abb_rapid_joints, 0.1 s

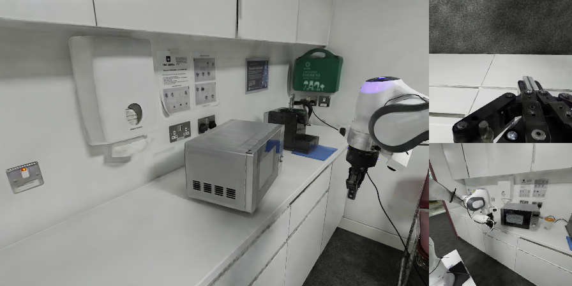R joints -3 -25 -5 -144 -6 125 -15, 427 -72 159, 10 -8 -99, -18 98 -10, 0. Camera 158 642 545, 75 -58 -31, -61 -79 -2
MoveAbsJ [-2.7,-24.8,-5.3,-143.9,-6.3,125.0,-15.4], vmax, fine, tool0;
g_MoveTo 0.0;

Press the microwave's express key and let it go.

MoveAbsJ [-2.1,-19.8,-9.7,-140.1,-2.9,130.9,-22.8], vmax, fine, tool0;
